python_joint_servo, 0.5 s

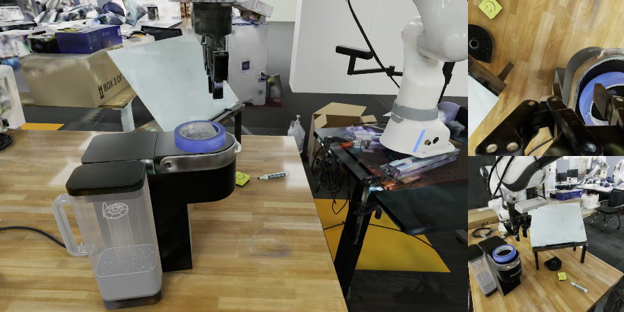R joints -10 21 26 -96 -8 114 11, 633 146 389, -1 2 -100, -10 99 2, 42. Camera 703 781 590, -15 -86 -49, -99 17 1
arm.servo_j([-0.167, 0.359, 0.446, -1.673, -0.144, 1.995, 0.193])
arm.gripper.move(0.042)

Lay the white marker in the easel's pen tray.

arm.servo_j([-0.255, 0.142, 0.446, -2.008, -0.050, 2.134, 0.092])
